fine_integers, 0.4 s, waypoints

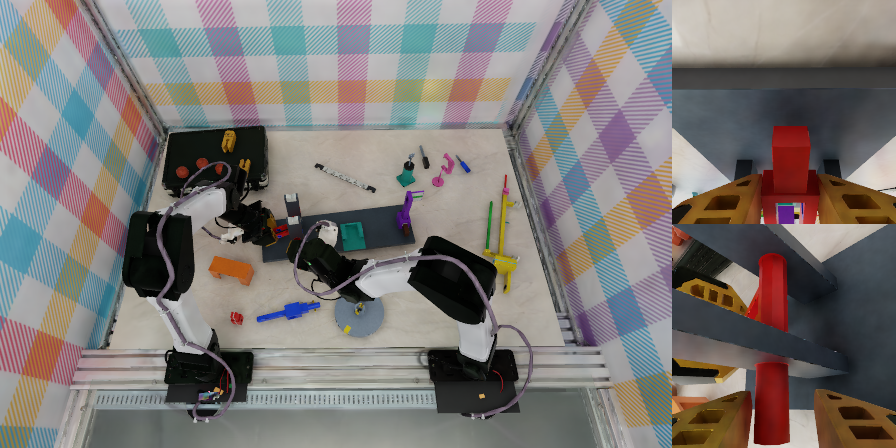R 282 102 68, 67 55 -51, 10 -74 -67, 31. L 337 175 49, 6 -52 -85, 99 13 -1, 26. Camera -163 1 960, 50 1 -87, -1 -100 -1
28231,10210,6810,-22362,2224,-9113,3122,33652,17485,4906,17749,20215,-5029,2576

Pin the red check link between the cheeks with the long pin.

26214,8600,8607,-22298,2293,-9158,3244,33661,17463,4910,17735,20219,-5052,0
